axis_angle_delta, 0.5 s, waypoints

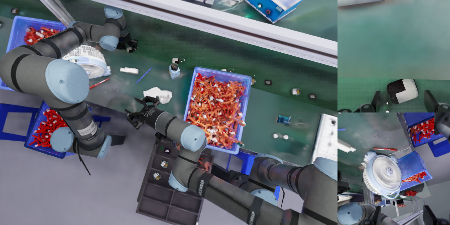R 232 183 339, 20 85 -48, -92 33 20, 60. L 615 403 34, 0 0 -100, -3 100 0, 62. Camera 149 1 1008, 15 4 -99, 29 -96 0

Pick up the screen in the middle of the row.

right position: 0.0 0.0 -0.1; rotation: -0.49 0.20 0.85 0.1; gripper: 6.0
left position: -0.3 0.1 -2.3; rotation: 0.79 0.60 -0.12 0.1; gripper: 6.3
